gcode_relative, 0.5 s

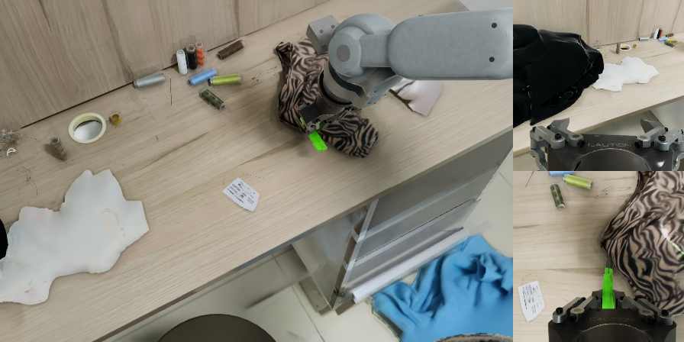R 563 -274 85, 25 3 -97, -3 -100 -4, 15. L 296 440 204, 74 -33 -59, -40 -92 2, 101. Camera 85 102 977, 44 -24 -87, -48 -88 0

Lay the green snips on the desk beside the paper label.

T1 G91 G1 X-20.3 Y37.4 Z-26.1 A-1.3 B2.1 C-12.8 S9.0
